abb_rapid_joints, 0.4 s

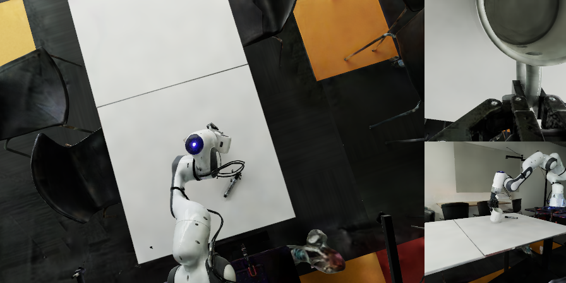R joints 17 61 -34 -80 14 140 67, 742 -170 108, 8 -34 -94, 98 20 1, 14. Camera 613 -89 1557, 8 -2 -100, -31 -95 0
MoveAbsJ [17.0,60.6,-33.8,-80.0,13.7,140.1,67.0], vmax, fine, tool0;
g_MoveTo 13.6;

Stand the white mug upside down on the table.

MoveAbsJ [37.5,60.8,-49.3,-91.2,3.5,140.3,86.4], vmax, fine, tool0;
g_MoveTo 0.0;
